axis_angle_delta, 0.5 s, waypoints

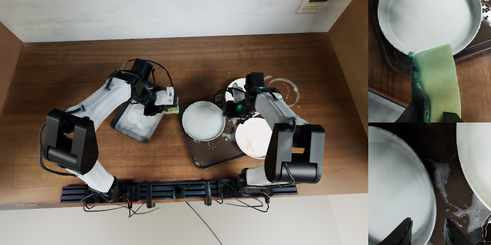R 290 -210 64, 18 34 -92, 10 -94 -33, 28. L 295 36 113, -5 -56 -82, -100 7 1, 18. Camera -44 -24 843, 36 -1 -93, -4 -100 -1

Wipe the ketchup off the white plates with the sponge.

right position: 13.4 -15.2 6.6; rotation: 0.13 -0.61 0.78 30.6; gripper: 2.9
left position: 0.0 0.0 0.0; gripper: 1.1
